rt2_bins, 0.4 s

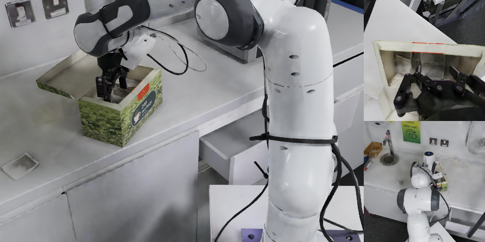R 406 430 90, 5 -3 -100, -94 33 -6, 87. Camera -651 217 784, 81 2 -59, 3 -100 0

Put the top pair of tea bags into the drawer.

0 129 128 121 130 135 128 2
